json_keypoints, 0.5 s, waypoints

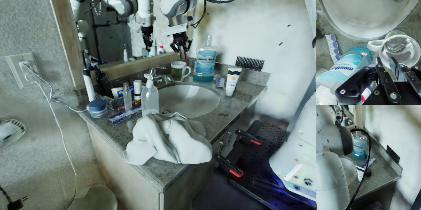R 636 -253 152, -20 -17 -97, 93 28 -24, 23. Camera 85 544 382, 60 -62 -51, -72 -69 0
{"arm": {"points": [659.4, -232.1, 267.9, 615.7, -258.7, 157.2, 656.0, -246.4, 146.9]}}

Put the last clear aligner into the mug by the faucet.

{"arm": {"points": [529.5, -245.4, 297.2, 506.4, -270.9, 180.2, 547.8, -257.5, 177.2]}}
